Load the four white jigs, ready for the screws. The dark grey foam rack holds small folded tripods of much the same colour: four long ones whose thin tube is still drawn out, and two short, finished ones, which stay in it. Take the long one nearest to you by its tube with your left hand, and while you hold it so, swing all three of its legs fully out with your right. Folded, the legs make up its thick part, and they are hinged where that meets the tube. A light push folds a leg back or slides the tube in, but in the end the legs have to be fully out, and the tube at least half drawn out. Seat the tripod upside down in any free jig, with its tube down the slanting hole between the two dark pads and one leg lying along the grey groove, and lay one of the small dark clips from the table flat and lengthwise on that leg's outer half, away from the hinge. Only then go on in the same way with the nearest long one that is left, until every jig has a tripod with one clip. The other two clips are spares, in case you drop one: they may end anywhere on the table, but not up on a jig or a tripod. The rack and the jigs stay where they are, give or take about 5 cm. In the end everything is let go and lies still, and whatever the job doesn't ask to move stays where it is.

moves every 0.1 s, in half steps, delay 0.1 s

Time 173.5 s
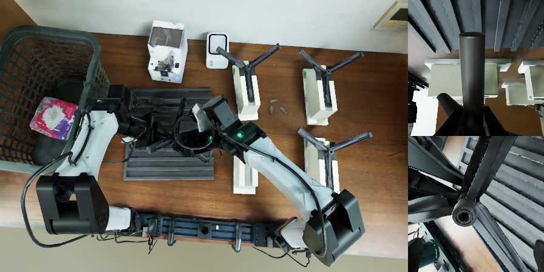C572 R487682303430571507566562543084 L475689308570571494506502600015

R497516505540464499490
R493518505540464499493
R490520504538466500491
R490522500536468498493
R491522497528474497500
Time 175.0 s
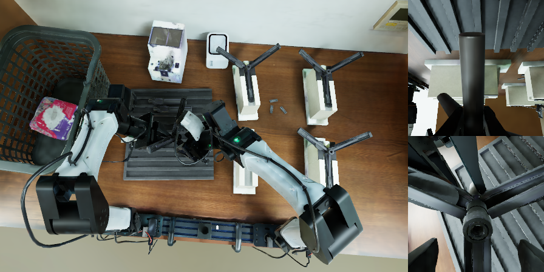C572 R484687304426567510542534584062 L475688308570571494506502600015

R500506500
hold
hold
hold
R498500500502498500483
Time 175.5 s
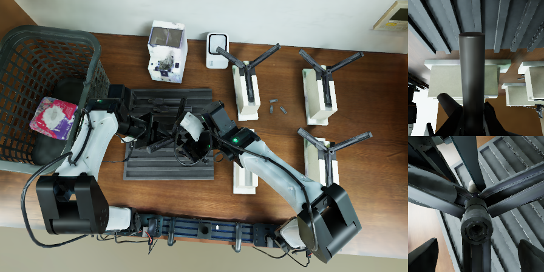C572 R484687304426567510542534584062 L475688308570571494506502600015

R498502500504494499483
R498502500504496499492
hold
R498496500502498502460
R498496500502498502460
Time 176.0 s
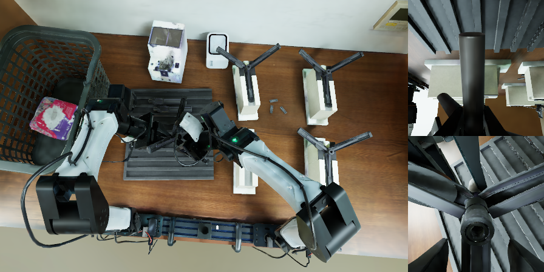C572 R483688304427567510541532586024 L475688308570571494506502600015

R500498500500498500476
R500498502500500500482
R500498502502500500482
R500498502500500500482
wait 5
L500500498498500500521
L502500498498500500522
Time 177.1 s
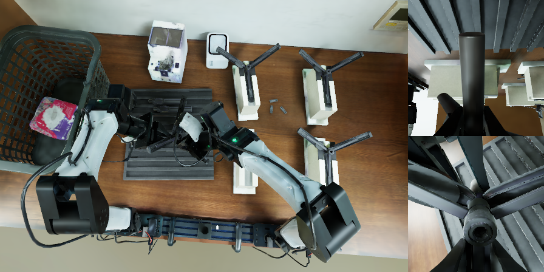C572 R483688304426567509540532586018 L475688308570571494506502600019

L500500500500500500516
R498492502
R498490502
R498490502
R498490502 L490492502
R498490502 L480480503
R514474502 L470472503
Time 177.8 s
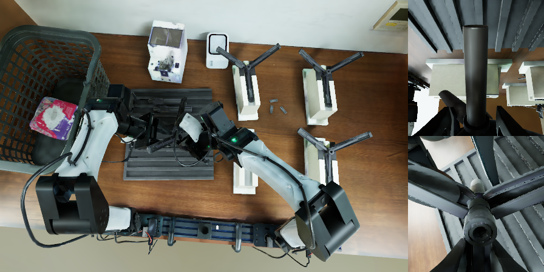C572 R483689304427568509540532586018 L474687307570571493506503600035

R530458499 L466472505
R547436500504508501490 L466474505
R553410503509514503490 L466476505
R534416507511512506490 L476486504
R534428509510522500490 L485498505
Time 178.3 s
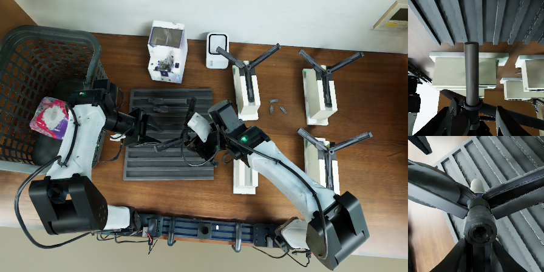C572 R492681302430570511545533583018 L468680308571570495505502600035

R545444505503534493490 L492506499
R561452502500546488490 L494506499
R566450505502552488490 L494506499
R569460503502556488490 L494506499
R573468500502556486490 L494506499
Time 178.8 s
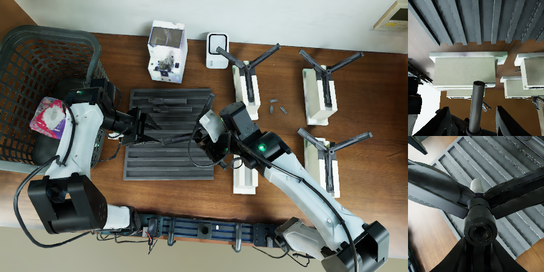C572 R502674301440576525565529570018 L468680308571570494506501600035

R579476497500558486490 L496504499
R580486493499556484490 L496502499
R580490491499556484490
R581496489499556482490
R581496487499556484490
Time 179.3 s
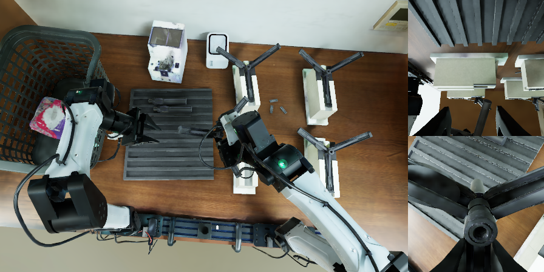C572 R516670298459582539587522545018 L467680308570571494506502600035

R583496488499558484490
R583496488501558484490
R583494488501558482490
R580494491503554483490
R570494497506550485490
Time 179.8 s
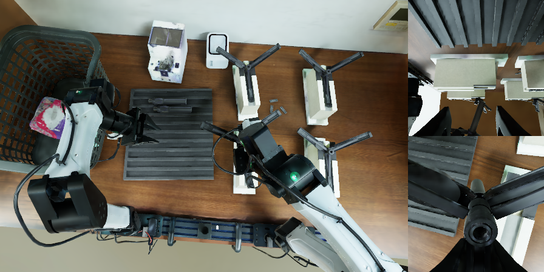C572 R532671294484589543598510514018 L467680308570571494507502600035

R555488501509540490490
R541500503507530491490
R529506505507522493490
R525514504505518493490
R522516500503514491490
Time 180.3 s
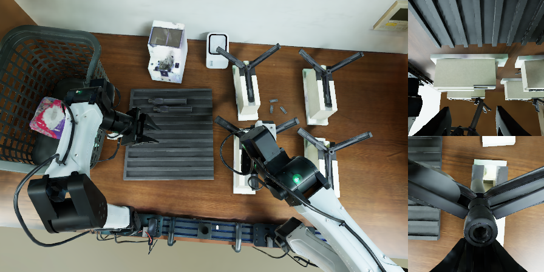C572 R537671294495589546600506499019 L467680308570571494507502600035

R520522501503512491490
R518526501501508492490
R516530499501506492490
R512530502501506492490
R512526502501506492490
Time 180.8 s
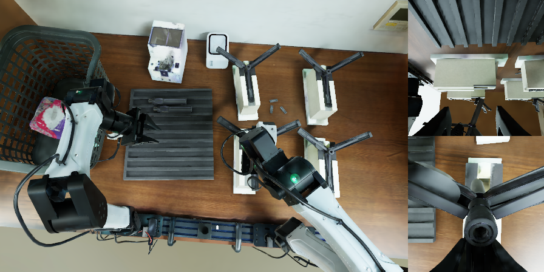C572 R538674293497589545600505497019 L467680308570571494507502600035

R512520502501506494490
R512516502501506494490
R512516502503506493490
R512516502503506493490
R512516502501506494490
R510510500501504494490
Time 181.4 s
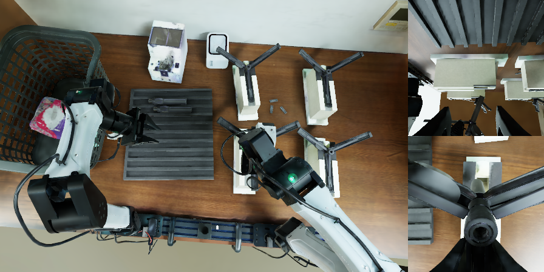C572 R539676293499589545600503495019 L467680308570571494507502600035

R506504501
R504502501
hold
hold
hold
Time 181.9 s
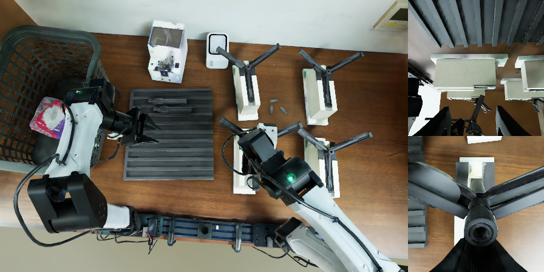C572 R540676294501589546600502494019 L467680308570571494507502600035

hold
R496506501
R492512503496500499490
R492514503495500497490
R493514505493500497490
R491512506495500497490
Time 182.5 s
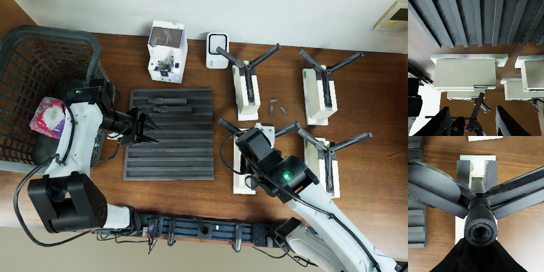C572 R539678294502590544600500494019 L467680308570571494507502600035

R491510506495500497490
R493504505
R497498505
R497494505
R497492505
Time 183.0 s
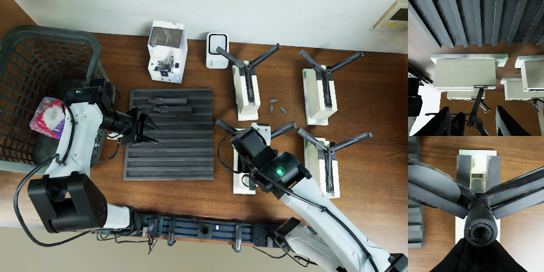C572 R538681294504591541600498494019 L467680308570571494507502600035

R497494505
R497492505
R497492505
R497492505
R497492505
R497492505
R499492504
R500496502
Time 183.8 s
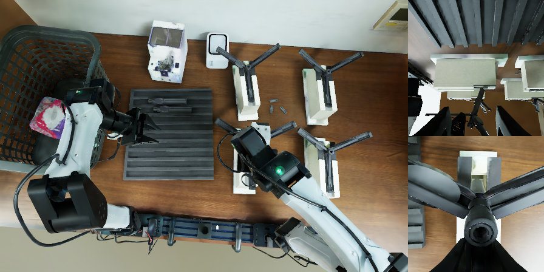C572 R538680295504591542600498494019 L467680308570571494507502600035

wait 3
R504502501
R506504501
R506504501
R504504501
R504504499
R504504499
R504504499
R504506499
R504506497
R503506495
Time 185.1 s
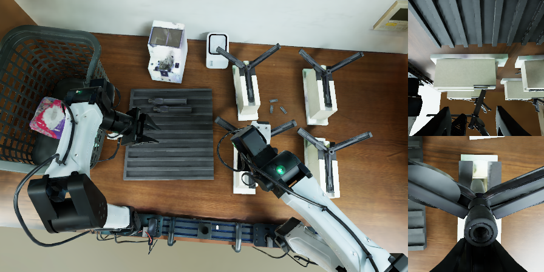C572 R538679296503590543600499495019 L467680308570571494507502600035

R503506495
R503506495
R501504496
R499502496
hold
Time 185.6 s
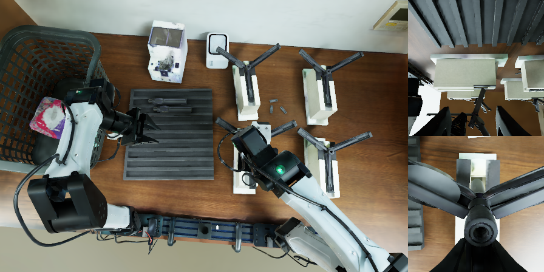C572 R538680295504591542600498495019 L467680308570571494507502600035

hold
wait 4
R500506500496500499490
R500512502493500497490
R498520502491500495490
R499528504490500491490
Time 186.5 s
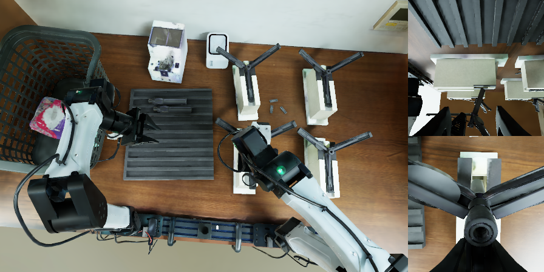C572 R538681295503591541600499495019 L467680308570571494507502600035

R501524504490500491490
R500518502493502495490
R500512502
R502510502
R502510502
R501514506
R502516510
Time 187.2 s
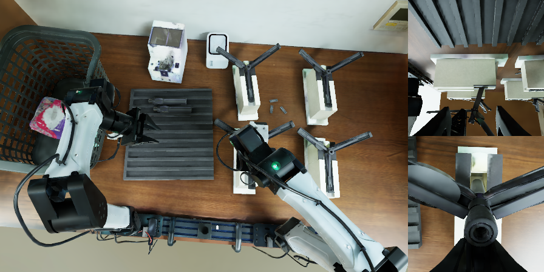C572 R538683295506592538600496495019 L467680308570571494507502600035

R502514510
R503516508
R501518508
R501520506
R501514504
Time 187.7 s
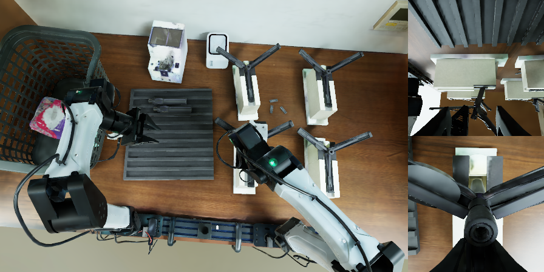C572 R538686297506592538600496493019 L467680308570571494507502600035

R502508502
R500504502
R500504502
R500504502
R500504502
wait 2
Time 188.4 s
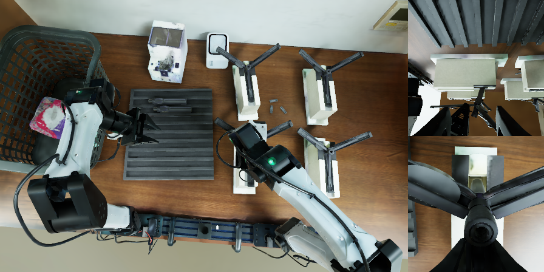C572 R538687297507593537600495494019 L467680308570571494507502600035

hold
hold
hold
R500506502
R501514504
R501518504502500500490
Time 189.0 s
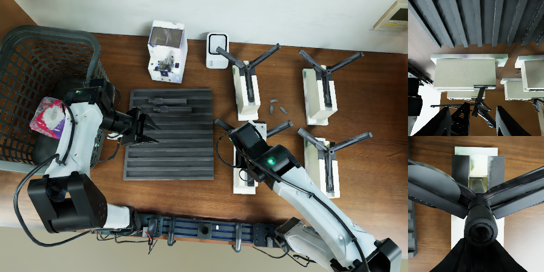C572 R538688298506592538600496494019 L467680308570571494507502600035

R503520504
R503518504
R503516506
R503518506502498500490
R503518506
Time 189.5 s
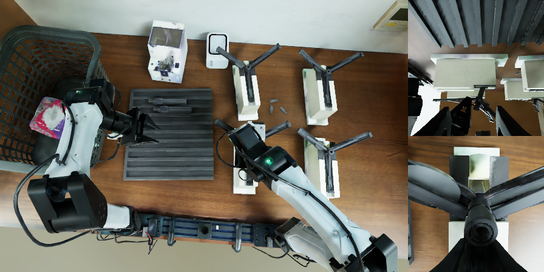C572 R538692299506592539600496494019 L467680308570571494507502600035

R503518504
R501518504502500500490
R501518506
R503518504
R503512504
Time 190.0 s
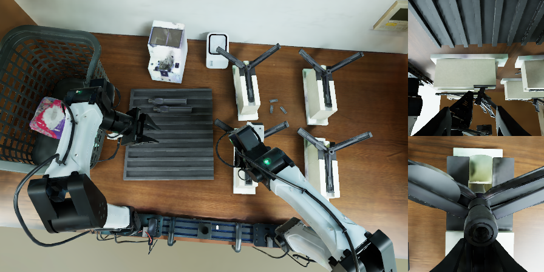C572 R539696300505591540600496494019 L467680308570571494507502600035

R503512504502500500490
R503512504
R504514501
R506512497
R506512497
